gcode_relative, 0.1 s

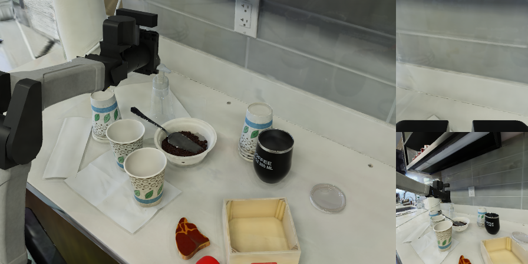R 541 270 181, 87 44 -24, 45 -89 0, 0. Camera 41 -487 696, 50 59 -64, 77 -64 0

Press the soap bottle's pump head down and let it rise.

G91 G1 X0.0 Y0.0 Z8.6
